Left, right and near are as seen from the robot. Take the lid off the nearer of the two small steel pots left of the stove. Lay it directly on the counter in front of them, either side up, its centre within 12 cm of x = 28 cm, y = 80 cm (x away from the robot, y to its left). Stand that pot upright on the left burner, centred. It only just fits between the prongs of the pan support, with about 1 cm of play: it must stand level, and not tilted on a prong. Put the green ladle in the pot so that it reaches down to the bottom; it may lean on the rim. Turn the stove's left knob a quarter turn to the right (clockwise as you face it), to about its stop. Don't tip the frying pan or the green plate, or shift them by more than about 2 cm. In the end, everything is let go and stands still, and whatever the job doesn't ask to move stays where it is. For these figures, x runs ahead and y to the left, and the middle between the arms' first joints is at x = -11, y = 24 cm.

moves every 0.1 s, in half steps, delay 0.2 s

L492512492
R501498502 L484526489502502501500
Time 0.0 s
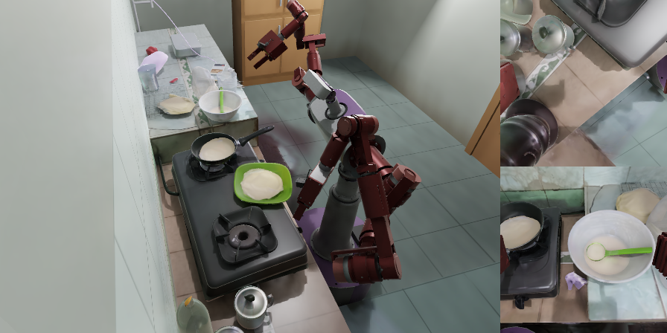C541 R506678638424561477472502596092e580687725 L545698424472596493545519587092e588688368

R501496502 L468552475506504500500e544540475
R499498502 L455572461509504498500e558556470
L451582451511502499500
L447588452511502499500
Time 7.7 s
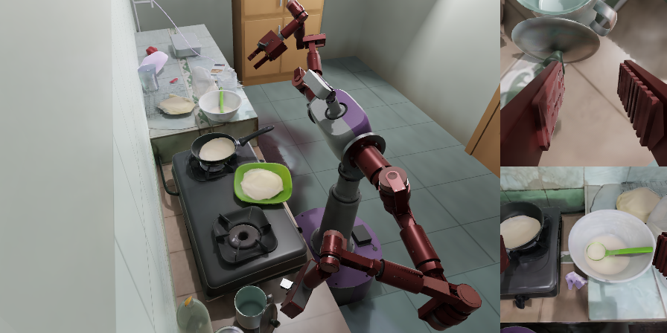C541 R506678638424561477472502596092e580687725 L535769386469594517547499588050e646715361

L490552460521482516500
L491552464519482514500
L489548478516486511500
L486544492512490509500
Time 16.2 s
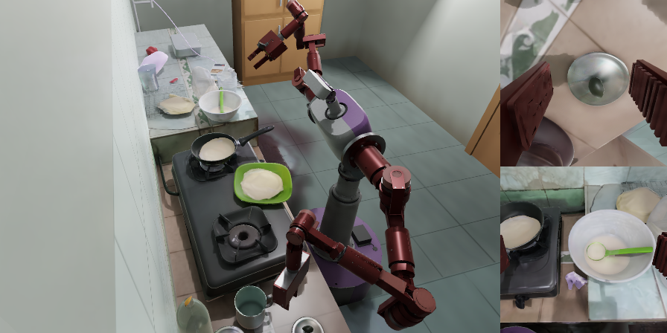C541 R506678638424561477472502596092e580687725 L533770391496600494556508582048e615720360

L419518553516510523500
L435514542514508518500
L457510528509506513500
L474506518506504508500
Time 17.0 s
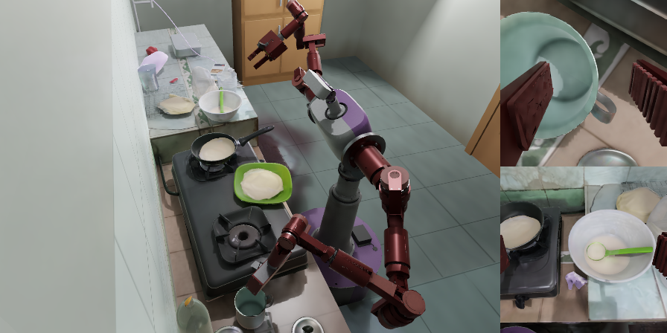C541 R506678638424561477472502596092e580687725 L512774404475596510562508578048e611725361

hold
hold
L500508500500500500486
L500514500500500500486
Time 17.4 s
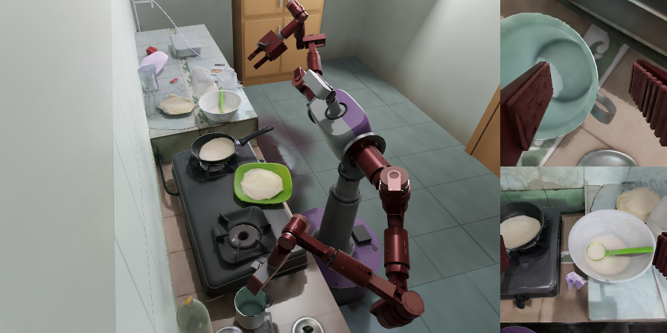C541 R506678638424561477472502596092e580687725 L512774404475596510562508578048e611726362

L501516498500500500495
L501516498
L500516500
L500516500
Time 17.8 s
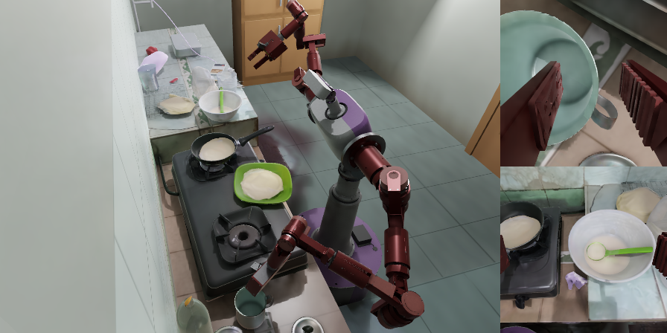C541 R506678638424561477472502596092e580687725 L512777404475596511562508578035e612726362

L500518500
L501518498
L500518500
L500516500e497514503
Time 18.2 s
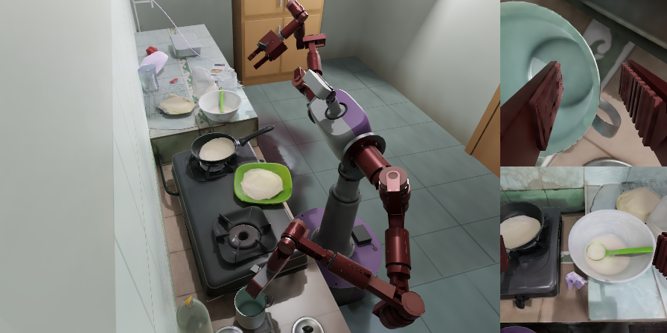C541 R506678638424561477472502596092e580687725 L512781404475596511562508578035e613727362

L500516500e497514503
L499518502
L500518500
L500518500
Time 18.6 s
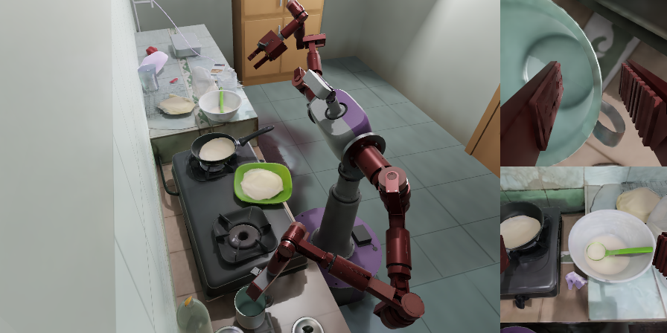C541 R506678638424561477472502596092e580687725 L512784404475596510562508578035e613729362

L500516500
L502514499
L502508499
hold
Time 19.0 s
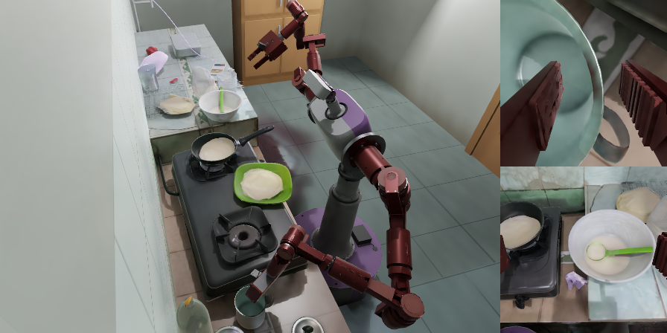C541 R506678638424561477472502596092e580687725 L512787404475596510562508578035e614730362

hold
hold
L500500500501500498465
L500500500499500498465
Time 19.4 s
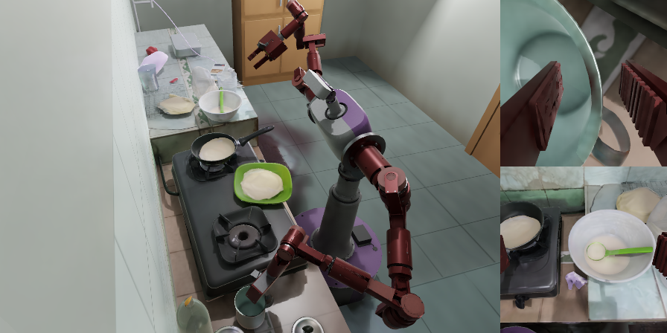C541 R506678638424561477472502596092e580687725 L512788404475596511562508578035e614730362

L499500502500500500487
L498500501500500500494
L498500499500500500494
L500500500500500500494
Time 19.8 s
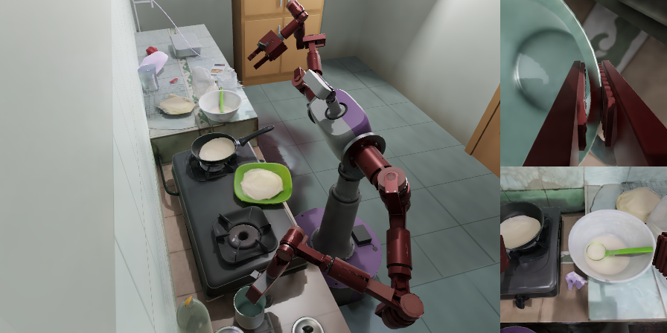C541 R506678638424561477472502596092e580687725 L512788404476596510562508578007e613730362

L500472500
L499446502
L498444501
L498452499
L498472499
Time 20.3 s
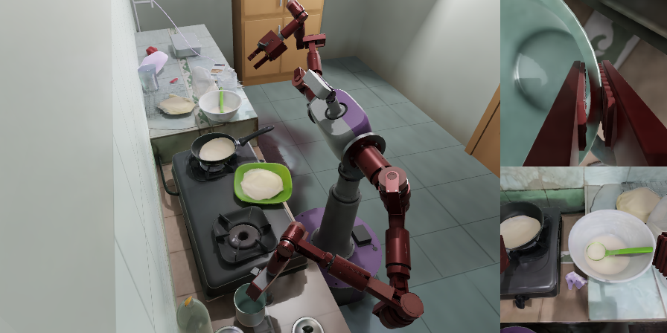C541 R506678638424561477472502596092e580687725 L512780403476597510562508578007e612729362

L498492499
hold
hold
L500484500
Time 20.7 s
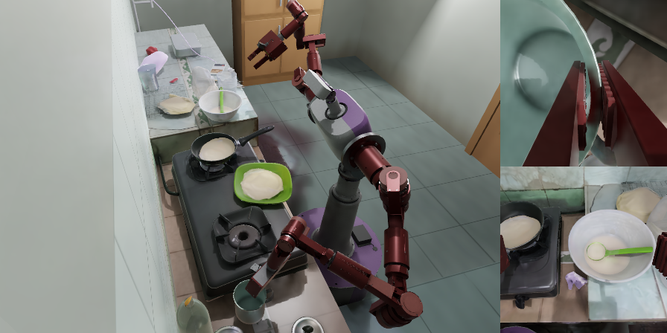C541 R506678638424561477472502596092e580687725 L512777404476597510562508578007e611727362

L499470502
L499434502
L503406503
L501390502
L501386502
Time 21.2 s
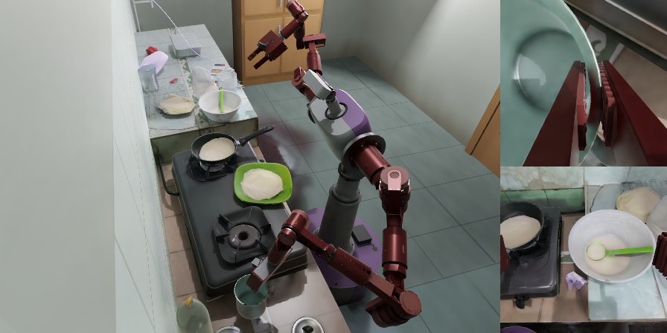C541 R506678638424561477472502596092e580687725 L513764405476597510562507578007e607724362

L500386506
L502388509
L501404521499506502494
L499418535499510502494
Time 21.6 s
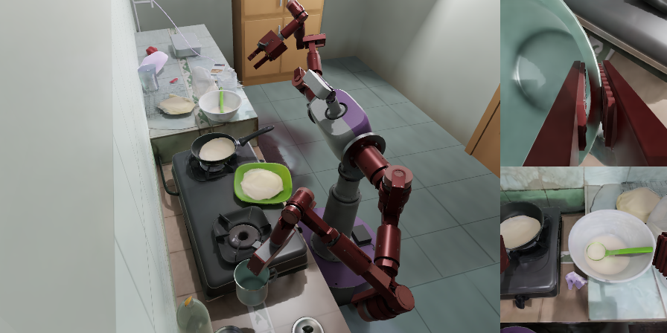C541 R506678638424561477472502596092e580687725 L514741405476597510562508578007e599717363

L497442557500514500494
L497460572500518500494
L496482590500522500494
L494496604499526502494
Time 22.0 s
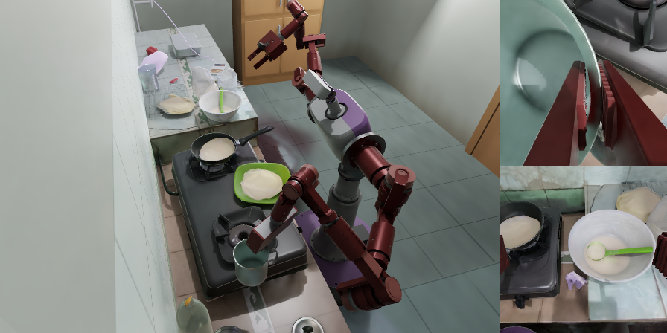C541 R506678638424561477472502596092e580687725 L514728416477597512570507571007e589711366

L492504612500528500494
L494506612500528500494
L494508614500528500494
L494508612500528500494
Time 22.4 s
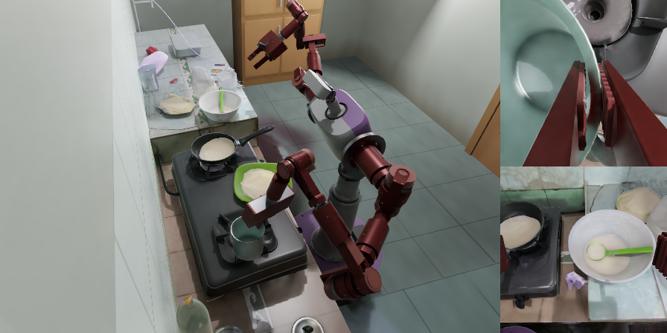C541 R506678638424561477472502596092e580687725 L512728439480597516582508557007e576708372

L495518588500522500494
L497530563500516500494
L500530531500508500494
L500524508
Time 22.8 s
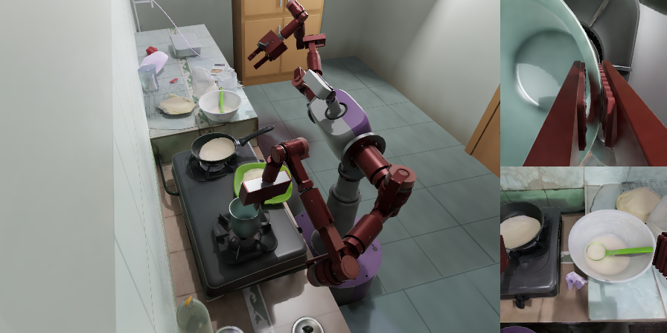C541 R506678638424561477472502596092e580687725 L511732458483597520590507543007e567708379

L498512499
Le497510503
Le497508503
hold
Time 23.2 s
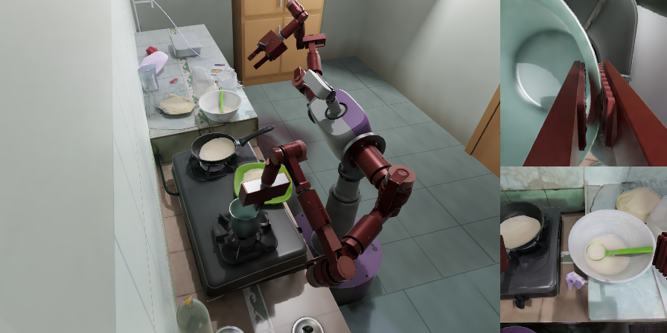C541 R506678638424561477472502596092e580687725 L511735459483597520591507542007e566710380

hold
hold
L498506501
L494512500
L494514500
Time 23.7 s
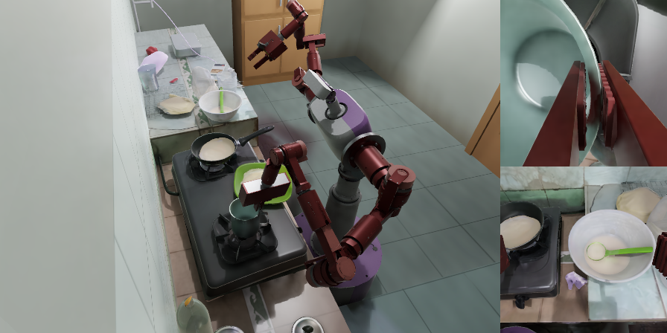C541 R506678638424561477472502596092e580687725 L511735459483597520591507542007e566711380

L494516500
L496516501
L499516502
L500518500
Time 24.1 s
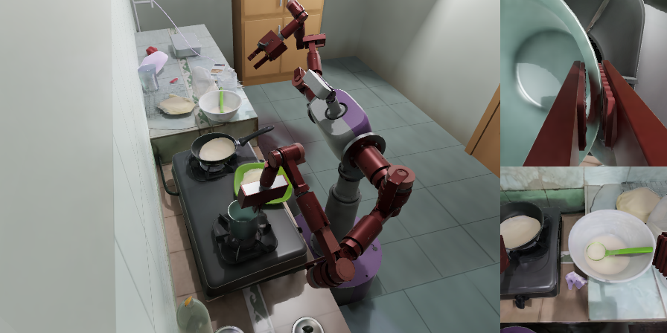C541 R506678638424561477472502596092e580687725 L510739459483597520591507542007e566713380

L500518500
L500518500
L500518500
L500516500
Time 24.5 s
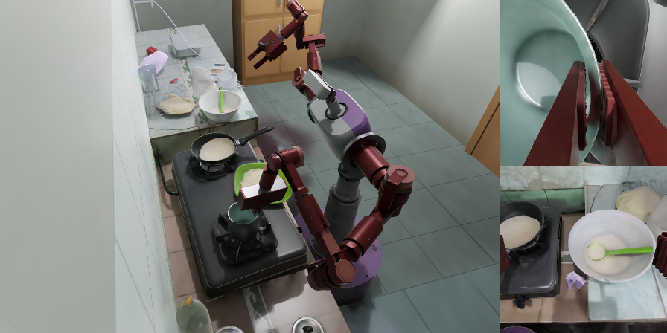C541 R506678638424561477472502596092e580687725 L510742459483597520591507541007e566715380

L500512500e501520502
L500508500e499518504
L500508500
L500506500
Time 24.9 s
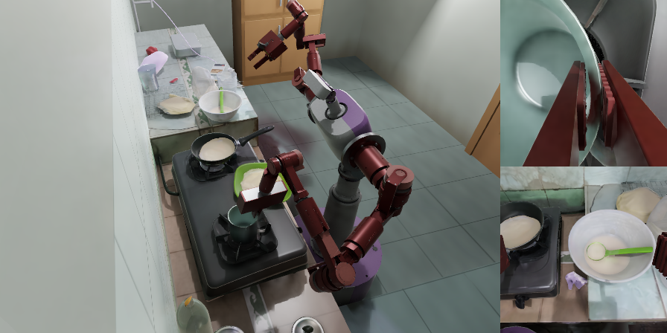C541 R506678638424561477472502596092e580687725 L510745459483597520591507542007e567717380

L500506500
L500506500
L500508500
L500508500
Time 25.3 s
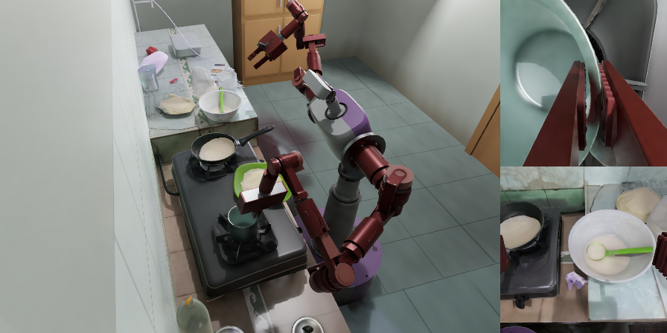C541 R506678638424561477472502596092e580687725 L510746459483596520591508542007e567718380

L500500500
L500500500
hold
hold
